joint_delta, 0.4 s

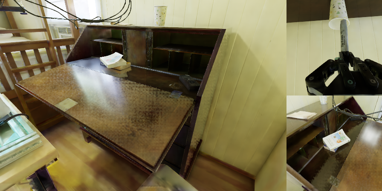R joints -17 15 5 -90 28 164 -30, 813 -185 501, 87 -4 -49, 6 100 3, 20. Camera -9 -693 285, 72 50 -47, 57 -82 1

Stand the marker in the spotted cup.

R510671504707478489491480
